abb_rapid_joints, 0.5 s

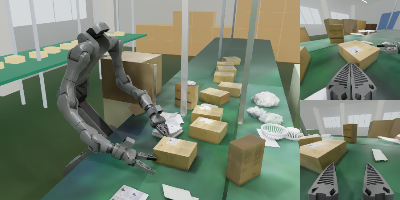R joints -64 -26 19 -74 17 2 37, 557 -438 42, 90 24 -37, 26 -97 0, 118. L joints 49 12 39 -98 -10 26 -1, 547 -147 71, 69 -58 -43, -64 -76 0, 0. Camera 986 -1665 893, -33 88 -34, 94 35 0
T_ROB_R: MoveAbsJ [-64.3,-26.4,18.8,-73.9,17.4,2.2,37.3], vmax, fine, tool0;
T_ROB_R: g_MoveTo 118.3;
T_ROB_L: MoveAbsJ [48.6,12.4,38.7,-97.8,-10.2,26.3,-1.0], vmax, fine, tool0;
T_ROB_L: g_MoveTo 0.0;

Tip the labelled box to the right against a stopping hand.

T_ROB_R: MoveAbsJ [-63.8,-26.6,18.2,-73.5,17.1,2.2,37.8], vmax, fine, tool0;
T_ROB_R: g_MoveTo 119.6;
T_ROB_L: MoveAbsJ [47.2,10.5,39.6,-93.6,-9.6,23.9,-0.8], vmax, fine, tool0;
